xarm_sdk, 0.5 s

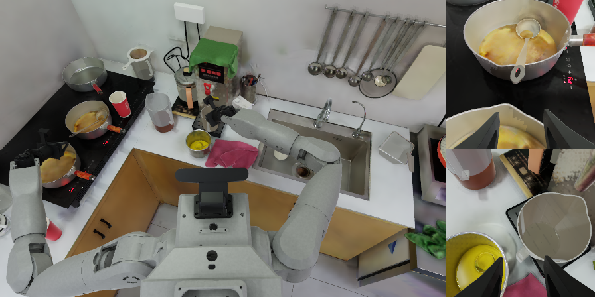R 738 31 423, 54 45 -71, 64 -77 -1, 37. L 575 721 452, 82 -19 -53, -22 -97 1, 40. Camera -164 -28 1492, 55 0 -83, -2 -100 -1
right.set_servo_cartesian([737.6, 31.2, 423.1, -179.3, -44.8, 39.1])
right.set_gripper_position(349)
left.set_servo_cartesian([575.1, 721.3, 451.7, 179.3, -57.9, -12.3])
left.set_gripper_position(380)

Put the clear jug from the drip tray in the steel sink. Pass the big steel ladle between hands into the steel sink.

right.set_servo_cartesian([767.6, 62.2, 388.0, -179.5, -44.5, 38.8])
right.set_gripper_position(355)
left.set_servo_cartesian([625.0, 710.1, 428.8, 179.9, -58.3, -10.4])
